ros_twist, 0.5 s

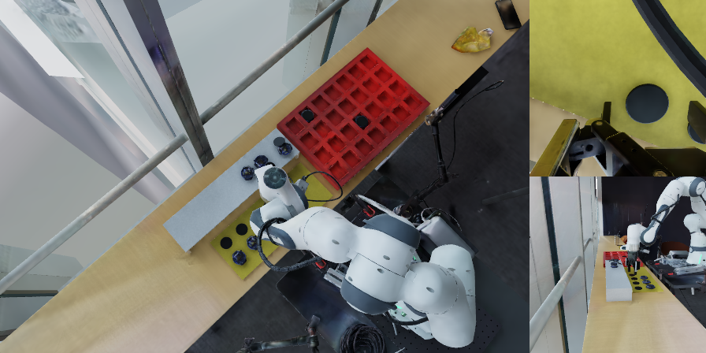R 550 126 26, 0 0 -100, -42 91 0, 74. Camera 341 362 1466, 20 -19 -96, -67 -74 1

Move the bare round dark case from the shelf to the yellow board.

twist: {linear: {x: 0.027, y: 0.000, z: 0.163}, angular: {x: 0.00, y: -0.01, z: 0.44}}
gripper: {position: 0.074}
